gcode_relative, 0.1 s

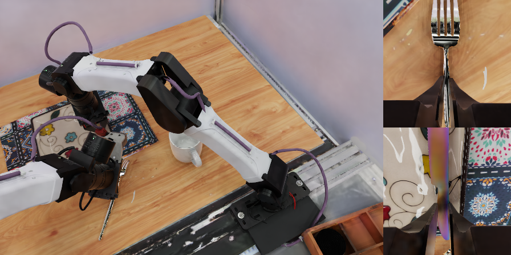R 403 9 43, 31 -2 -95, -2 -100 1, 15. L 211 35 17, 32 -27 -91, -62 -79 1, 7. Camera -147 -38 721, 51 -23 -83, -46 -89 -4

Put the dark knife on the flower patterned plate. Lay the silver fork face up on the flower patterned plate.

T1 G91 G1 X0.0 Y0.7 Z-1.1 A-0.3 B0.2 C0.0 S29.0
T2 G91 G1 X-0.4 Y0.6 Z6.2 A0.0 B0.0 C0.0 S0.0
